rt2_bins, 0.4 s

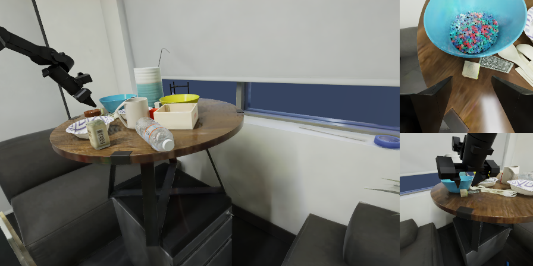R 491 307 57, 57 -5 -82, -20 -98 -8, 59. Camera 76 -619 230, 74 56 -36, 59 -81 -5

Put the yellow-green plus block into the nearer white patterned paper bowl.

0 145 126 105 127 126 128 78
